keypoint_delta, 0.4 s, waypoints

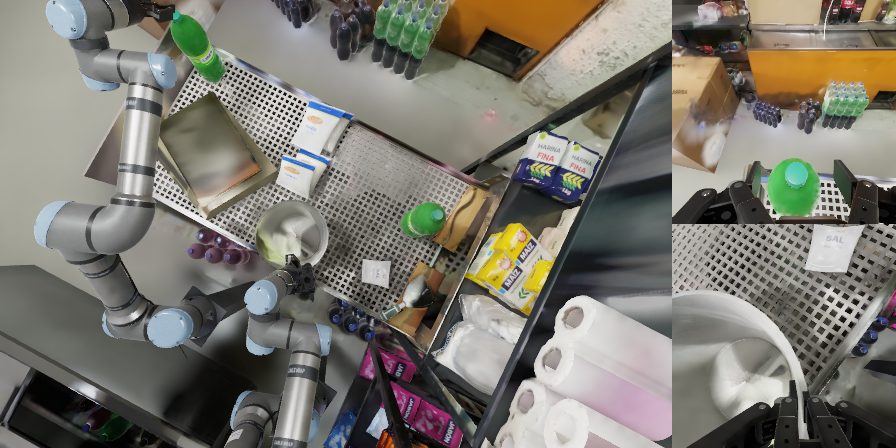R -122 1169 -50, 23 95 20, 16 16 -97, 7. L -495 924 698, 28 71 64, 92 0 -40, 74. Camera 1333, -1 100 8, 100 1 0

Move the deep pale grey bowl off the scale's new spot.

R499521500501500494499498507 L500500500504500498496500502
